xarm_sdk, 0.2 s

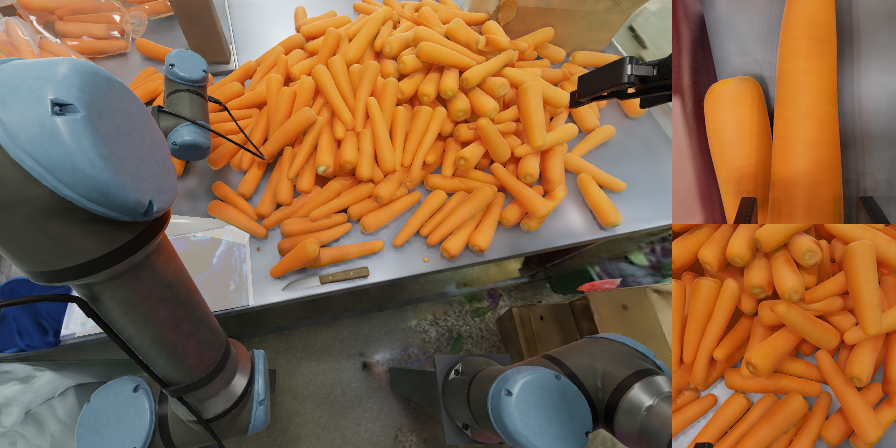R 378 -369 428, 48 -2 -88, -3 -100 1, 87. L 578 395 44, 3 45 -89, -2 -89 -45, 51. Camera 72 -5 747, 40 -2 -92, -2 -100 1
right.set_servo_cartesian([378.4, -368.9, 427.8, 179.3, -28.4, -1.4])
right.set_gripper_position(846)
left.set_servo_cartesian([578.3, 395.3, 44.0, -153.4, -1.0, -1.7])
left.set_gripper_position(498)

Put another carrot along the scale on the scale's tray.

left.set_servo_cartesian([577.7, 398.8, 35.3, -153.3, -1.0, -1.7])
left.set_gripper_position(493)
